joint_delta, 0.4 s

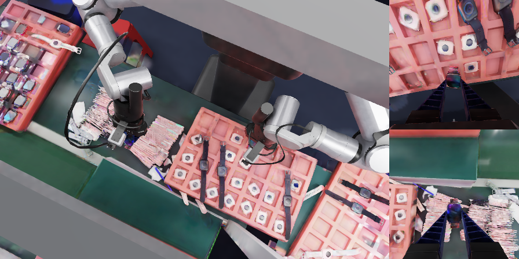R joints -32 -71 35 -124 -47 72 -36, 402 -270 144, 49 3 -87, 6 -100 -1, 35. L joints -46 58 -63 -141 51 92 11, 207 150 97, 12 -3 -99, -18 -98 1, 36. Camera 453 14 1086, -19 -9 -98, -42 91 0

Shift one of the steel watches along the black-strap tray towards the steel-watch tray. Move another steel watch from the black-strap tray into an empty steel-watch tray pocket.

R601454398555503506608489 L403475488534574491641488
